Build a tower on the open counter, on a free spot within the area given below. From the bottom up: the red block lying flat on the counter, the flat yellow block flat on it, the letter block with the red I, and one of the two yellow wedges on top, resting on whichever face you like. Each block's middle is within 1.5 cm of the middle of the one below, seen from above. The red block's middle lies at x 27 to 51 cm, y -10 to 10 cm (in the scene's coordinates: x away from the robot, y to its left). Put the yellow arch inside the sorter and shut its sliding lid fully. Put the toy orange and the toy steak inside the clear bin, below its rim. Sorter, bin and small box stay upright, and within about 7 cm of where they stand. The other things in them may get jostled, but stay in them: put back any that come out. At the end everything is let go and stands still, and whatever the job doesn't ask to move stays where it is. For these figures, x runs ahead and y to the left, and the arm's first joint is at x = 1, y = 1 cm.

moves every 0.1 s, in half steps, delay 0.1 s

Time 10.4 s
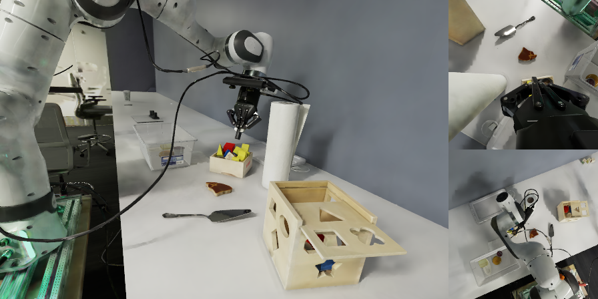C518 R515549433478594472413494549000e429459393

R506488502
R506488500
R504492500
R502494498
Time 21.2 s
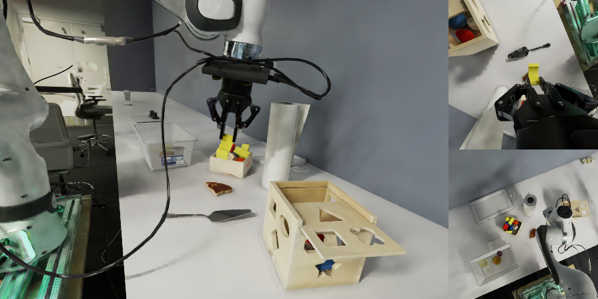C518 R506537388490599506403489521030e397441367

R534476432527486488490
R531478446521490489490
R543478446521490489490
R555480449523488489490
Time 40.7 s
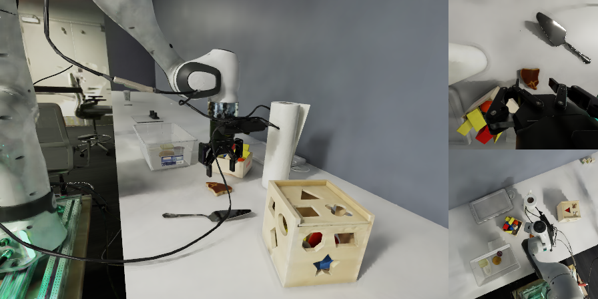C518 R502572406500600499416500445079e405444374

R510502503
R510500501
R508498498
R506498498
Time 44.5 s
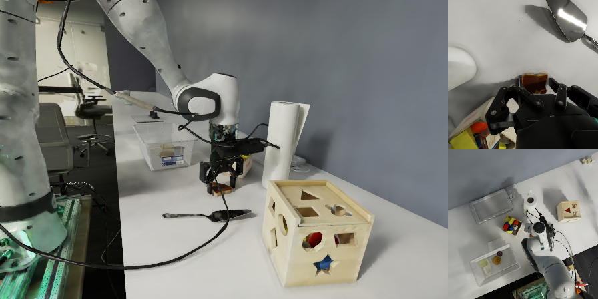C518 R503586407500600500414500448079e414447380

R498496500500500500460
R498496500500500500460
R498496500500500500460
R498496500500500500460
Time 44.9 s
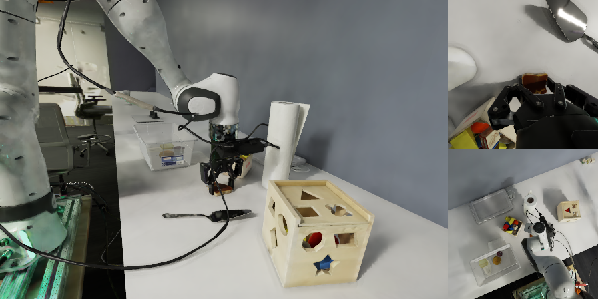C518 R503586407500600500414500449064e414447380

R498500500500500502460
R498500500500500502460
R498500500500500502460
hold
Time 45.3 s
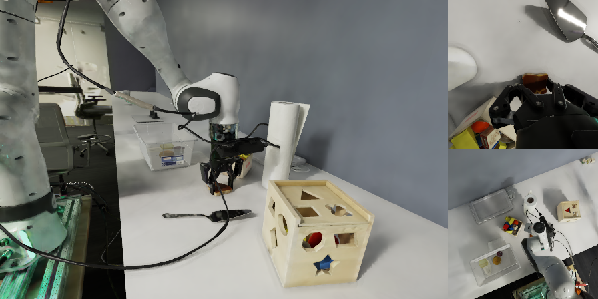C518 R503586407500600500414500449061e413447379

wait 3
R494462504498502502490
R490424507498504500490
R472388526496510500490
R456364541494514498490
R433362558492516496490
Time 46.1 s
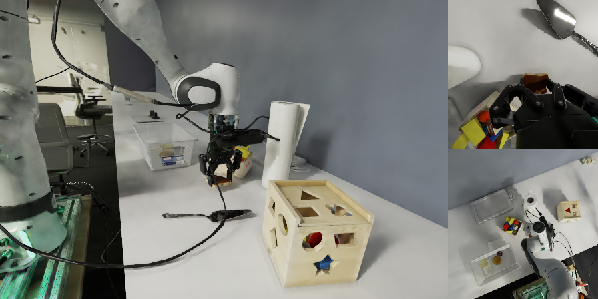C518 R501577409499600500412499452061e408445377

R420370567490518495490
R410386573490520495490
R404400575490520495490
R412424565490518495490
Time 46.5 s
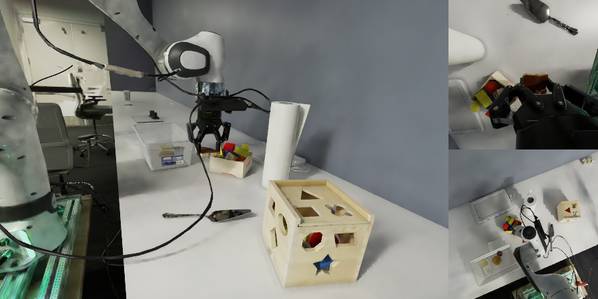C518 R487556423499600497407498462061e394441370

R425442556490516495490
R433454548492516496490
R456470530492512496490
R456474533492510496490
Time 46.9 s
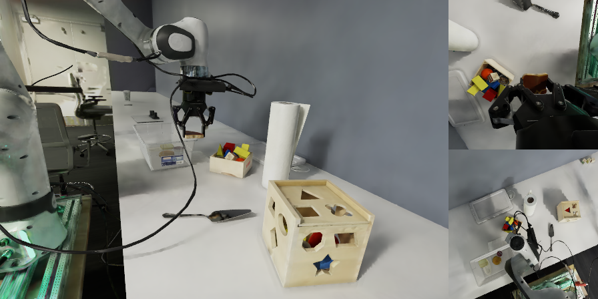C518 R475548433500600495405498470061e386440367

R452476539492510496490
R443476551492512496490
R455478543494510496490
R453482547494510496490
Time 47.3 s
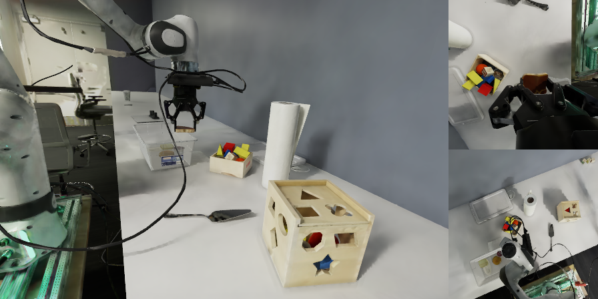C518 R468546438500600493403498474061e384440367

R451488551494512496490
R447492557494512498490
R455494551496510498490
R463502546496510498490
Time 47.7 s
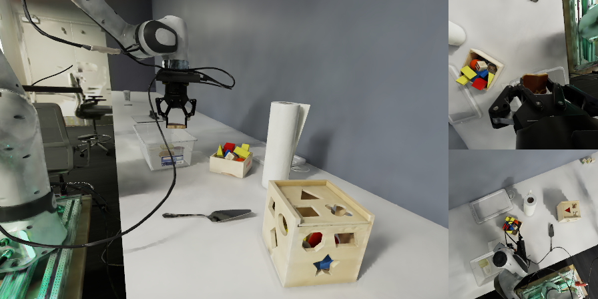C518 R459545445501600490402499480061e382440367

R470510540498508500490
R476516537498508500490
R478520533498506502490
R482520531498506502490
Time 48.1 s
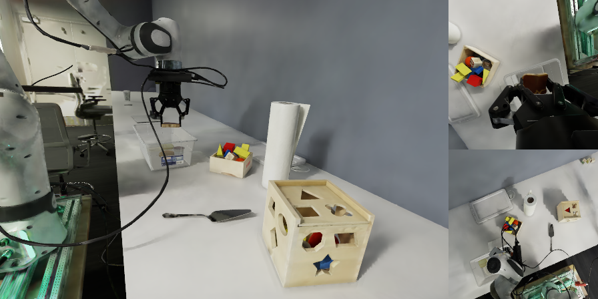C518 R453546450502599489401500484061e382440368

R486518529
R488516527
R490514529500504500490
R492514530
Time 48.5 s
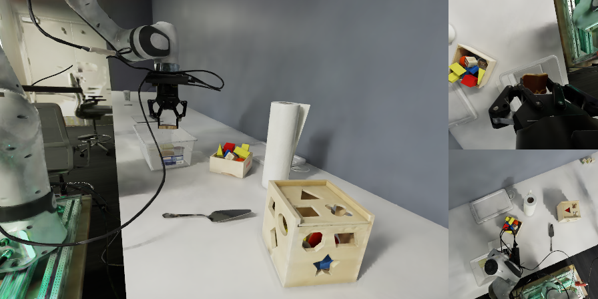C518 R451547452501599487401500485061e382440369

R492514530502504500490
R496512528
R500510526
R503508524
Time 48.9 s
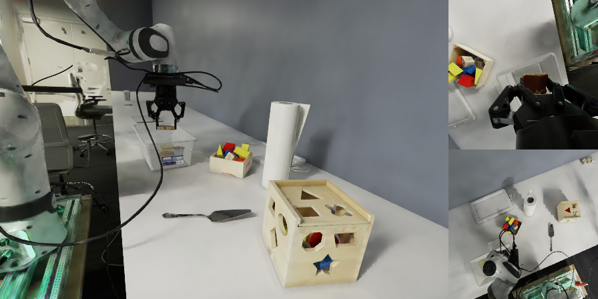C518 R449548453501599487401499487061e383441370

R505506522
R505506522
R505506520
R505504516
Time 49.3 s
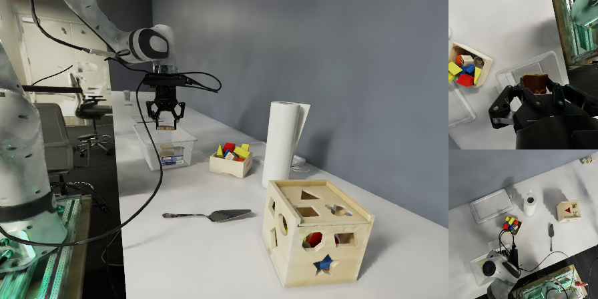C518 R449549454501599487401500487061e384441371

R505502510
R506500504
hold
hold
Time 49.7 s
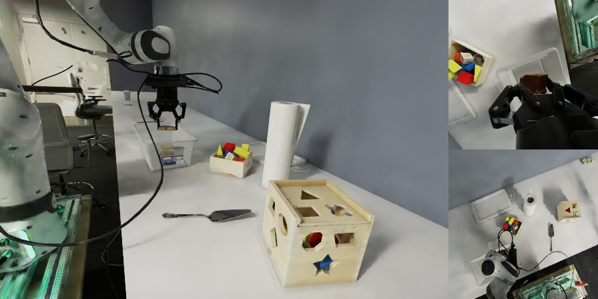C518 R450550456501599488401500488061e385441372

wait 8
R498528498
R496558498
R496560498
R496578498
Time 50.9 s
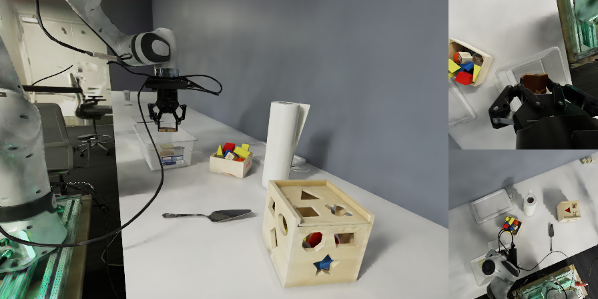C518 R450553456501599489401499487061e386441373

R498586500
R500576500
R502580498
R504578496
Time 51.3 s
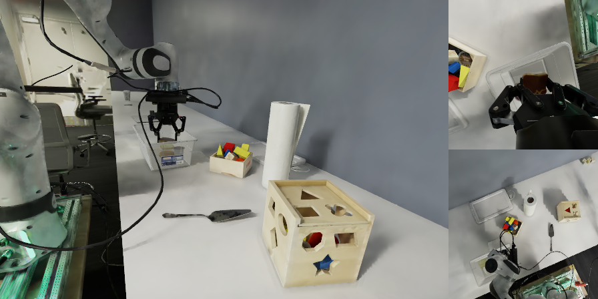C518 R449564456500599489401498488061e389441376

R504574496
R504554494
R504546496
R506540496
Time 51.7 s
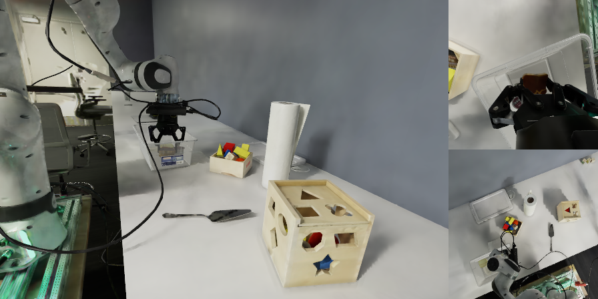C518 R449574456499599489401498488061e394442381

R506538496
R504536494
R504532494
R506528494
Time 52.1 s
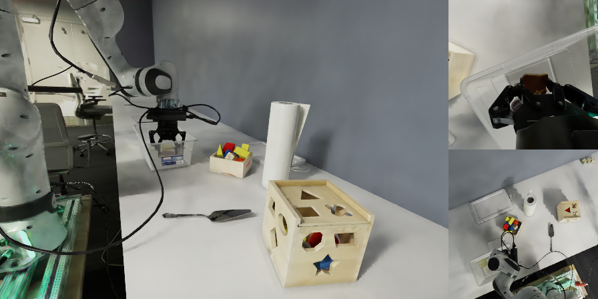C518 R449578457500599489401498488061e396443383

R506526494
R506526492
R506526492
R506520492
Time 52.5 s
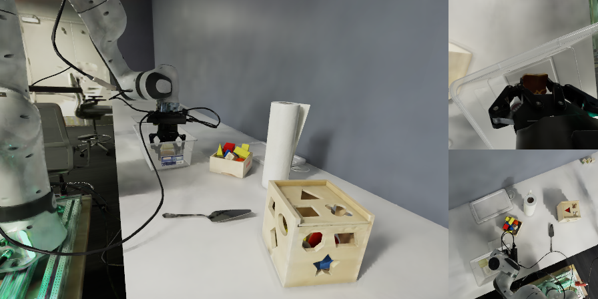C518 R449581457500599489401498488061e397443385

R506514492
R506510492
R506506492
R506506492
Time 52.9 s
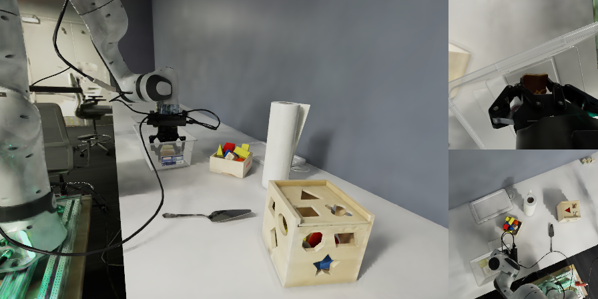C518 R449582457500599489401499487061e398444385

R504504494
R502502496
hold
hold
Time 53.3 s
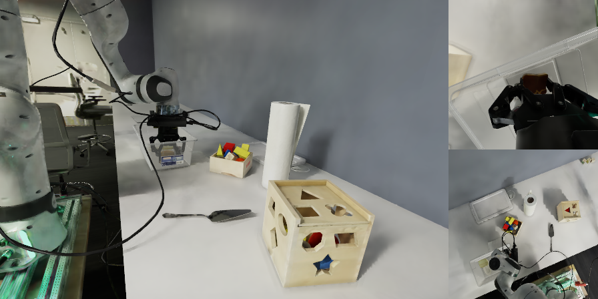C518 R450583456501599488401500487061e398444385

hold
hold
hold
hold
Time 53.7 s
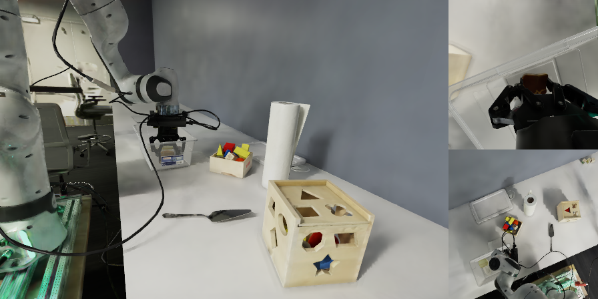C518 R449583456501599488401500487061e398444385

hold
R500500500500500500514
R500500500500500500512
R500500500500500500512
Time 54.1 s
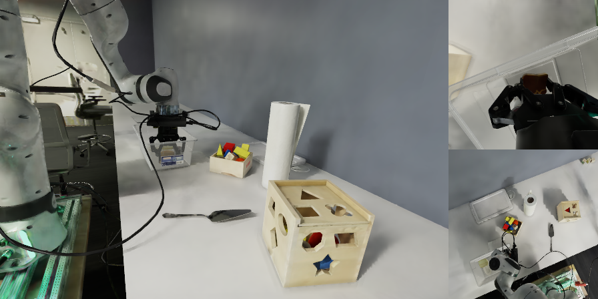C518 R449583456501599488401500487064e398444385

R500500500500500500505
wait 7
R500454500
R500410500
R500368498
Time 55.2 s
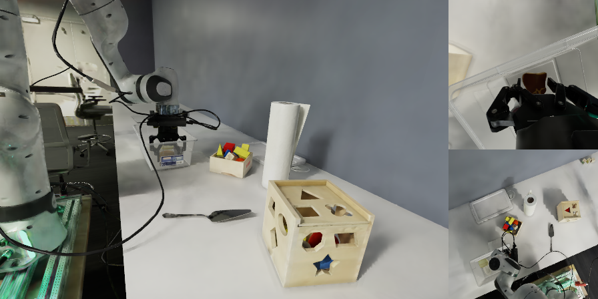C518 R450582456502599488401500487073e397444384

R494338496
R490332495500494506500
R490338495500488508500
R512374501499476514500
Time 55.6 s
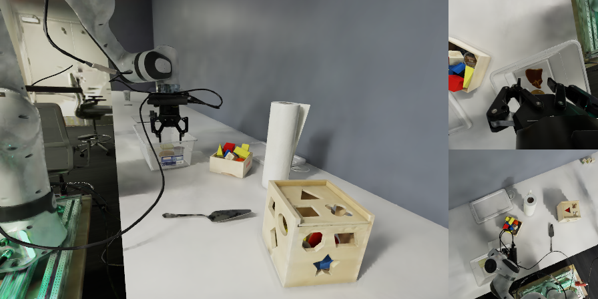C518 R452561457504599488401503488073e390441377

R536408506499464518500
R534448508499470520500
R549472513499466522474
R561486520499462524474
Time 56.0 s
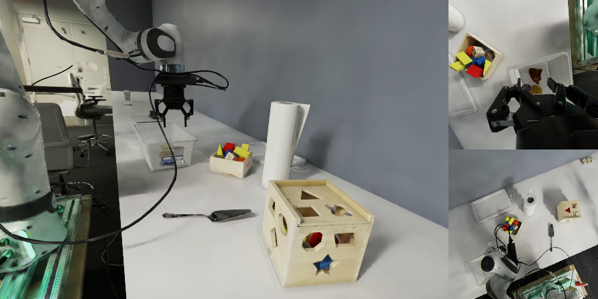C518 R458547457504599488403501474071e388441374

R551494521499466522477
R561498526499464524486
R566500528499460524500
R553498525499468522500
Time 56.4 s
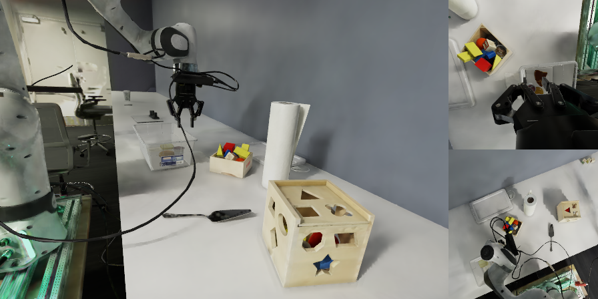C518 R469546458500599488410495456046e395442379

R561500528499466524500
R566504528499460524500
R555502527499466522500
R562506528501464522500
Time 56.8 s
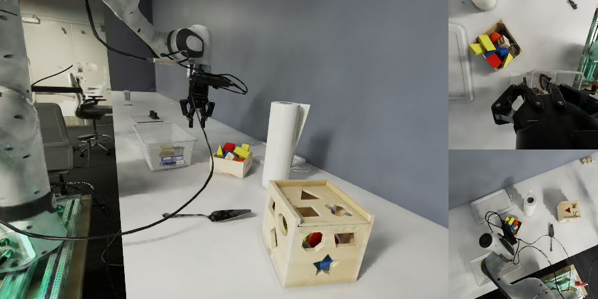C518 R478547460497599486418490444046e402444384

R568510530501460524500
R555508525501466522500
R561512528501464522500
R566516530501460524500
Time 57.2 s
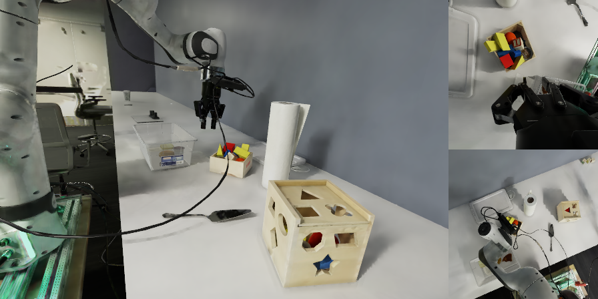C518 R489548462494599485429485431046e410449390

R553512527501466522500
R557516527501466522500
R555518527499466520500
R553518527499468520500
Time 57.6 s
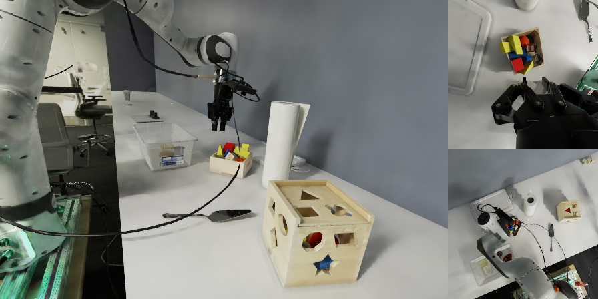C518 R499550464490598483444481420046e420455396

R537514522499474518500
R531516518499476516500
R525516515499478514500
R519516513499480514500
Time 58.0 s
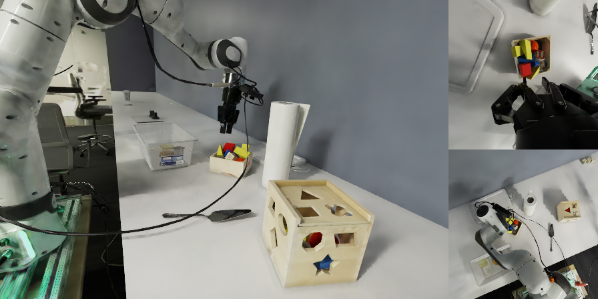C518 R506553466487598482453478414046e426460400

R515516511499480512500
R511514511499482512500
R510512509497482512500
R508512508497484512500
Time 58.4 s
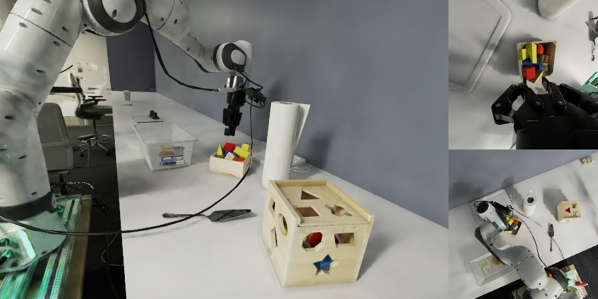C518 R509555467486597482458478412046e429464402

R510512509497484510500
R506510508499486510500
R500508506499488510500
R494504504498490508500
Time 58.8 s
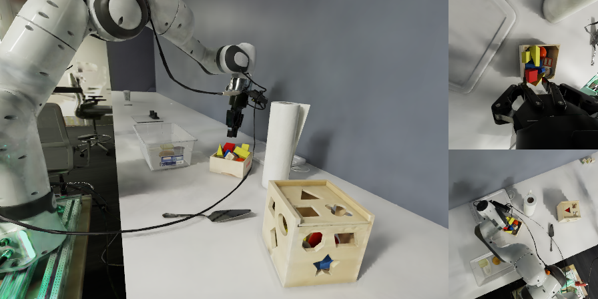C518 R511557467486597481463477410046e431466403

R492502504498492508500
R490500503498492508500
R490500503498492508500
R492500506500494506500
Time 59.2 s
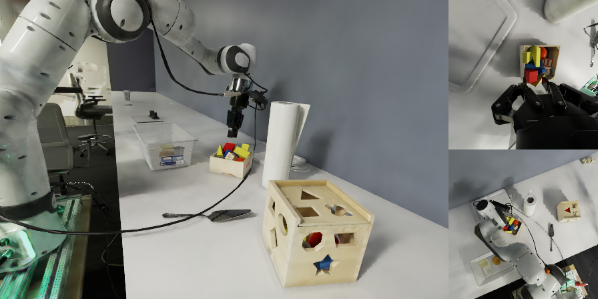C518 R511557467485597480464476410046e432467404

R496502506
R496502504
R496500502
hold
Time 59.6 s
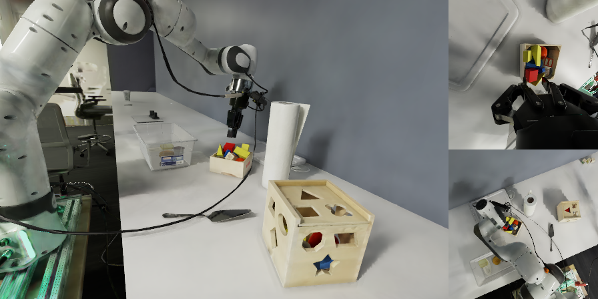C518 R511557468484597480467475409046e432468404

R496498502
R496498502
R496500502
hold
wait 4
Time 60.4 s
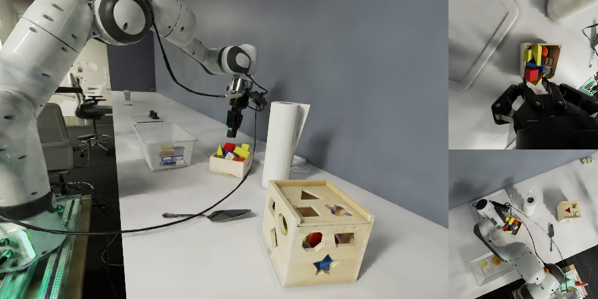C518 R510557468483597480467476409046e432468404

hold
R500498498494516498500
R500496498490532493500
R500494498486546491500
R502492502487552489500
R504492502485556489500
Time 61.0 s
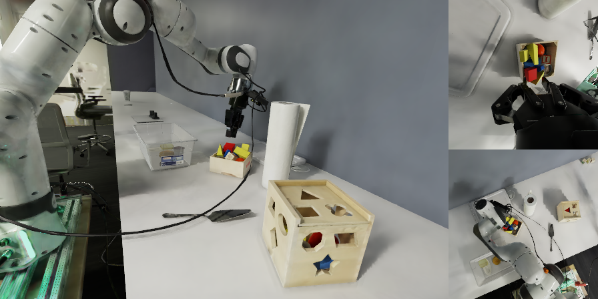C518 R510556467483596479451473417046e432468405

R506494504485558487500
R508498504485558487500
R508500504485558487500
R508500504485558489500
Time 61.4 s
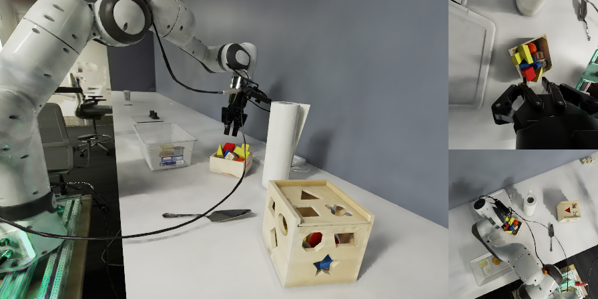C518 R509555467482596477432471433046e432469406

R510500505485558489500
R512500507485556489500
R512500507483556487500
R512504509483558487500
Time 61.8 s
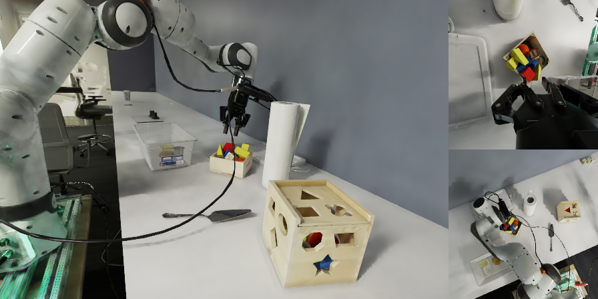C518 R510554467480595476413471460046e432471408

R512506509483558487500
R512508509483558487500
R514510507483558487500
R514510507483558487500
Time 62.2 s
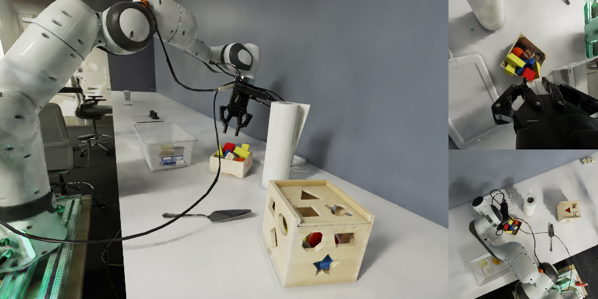C518 R510554468478594475404474487046e433474410

R512510507483558487500
R512510507483558487500
R512510507483556487500
R510510505483556487500
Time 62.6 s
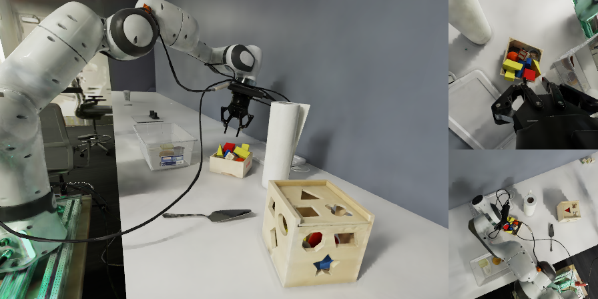C518 R510555468476594474403479516046e435477412

R510510505483558487500
R510510503486542491500
R510508503490526493500
R508506502494514496500
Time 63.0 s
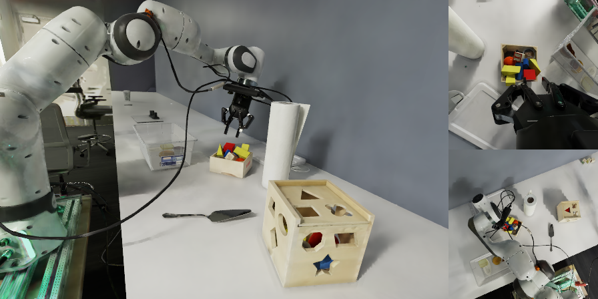C518 R511555469474593475408484536046e436479413

R506504500494510496500
R506504500494508498500
R506504500496506498500
R506506500
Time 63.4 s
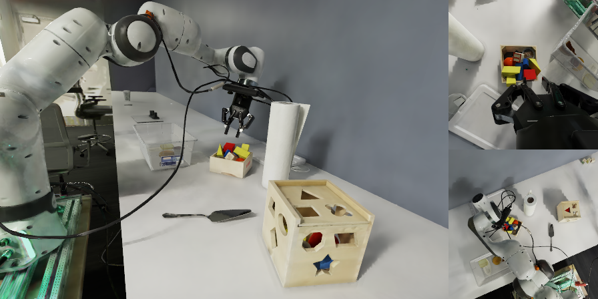C518 R511556469474593474409486539046e436480414

R504506500
hold
hold
hold
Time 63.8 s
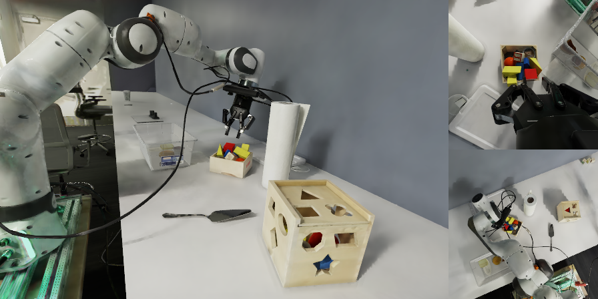C518 R512557469474593474410486541046e437481414

hold
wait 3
R498504498509498490500
R498508498517498479500
R494510496524496471500
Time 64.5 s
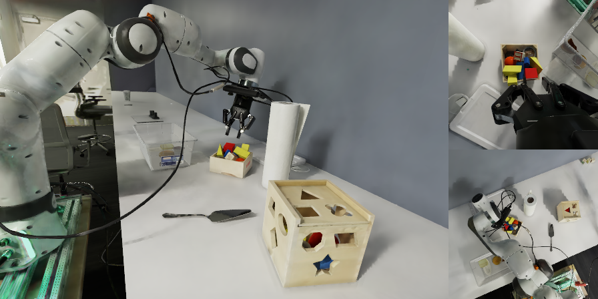C518 R513557470476594476409488541046e436480414

R483506487528496468500
R471508478524496471500
R464516472519496475500
R464524472511496483500
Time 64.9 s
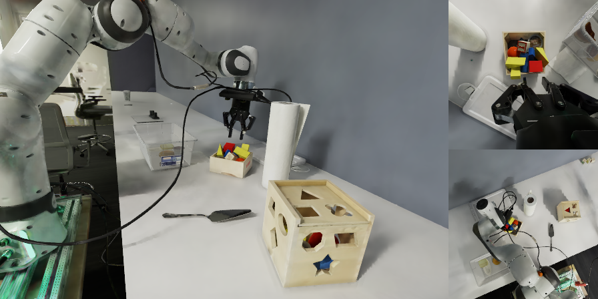C518 R515559472490599488408496539046e429469409

R469528474507496488500
R477528479502496492500
R485518483502496492500
R489512487500496494500
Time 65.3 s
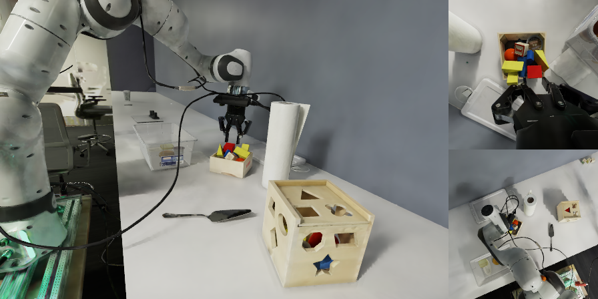C518 R512564470493599491408497539046e425463406

R490510491500496494500
R492510492500496492500
R494512494502496492500
R494512494502496492500
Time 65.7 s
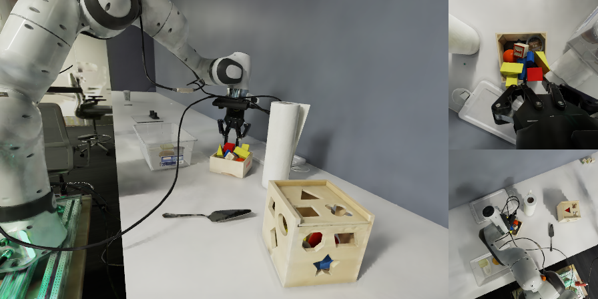C518 R511566469493599491408497539046e425463406

R494508494500496494500
R494502496500496494500
R496498496500496494500
R496498498500496494500
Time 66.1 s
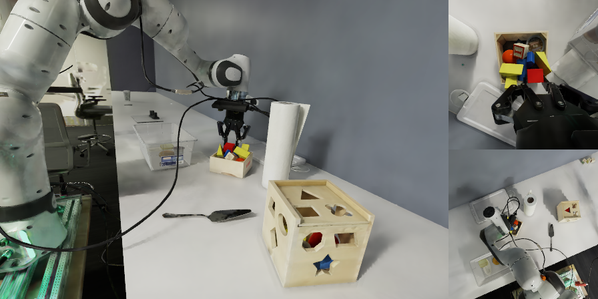C518 R511568469493599491408497539046e425463405

R496498498500496494500
R496498498500496494500
R496496496502496494500
R494496496
R494494496
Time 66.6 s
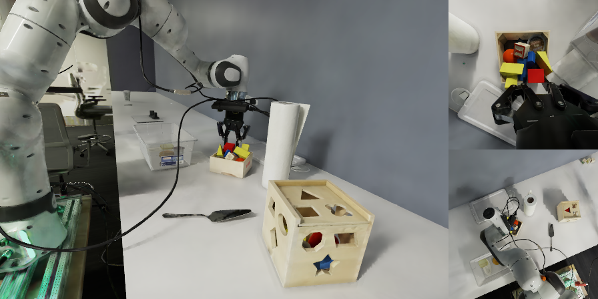C518 R511568469496600491407499538046e424462405

R496496498
hold
hold
R504502500
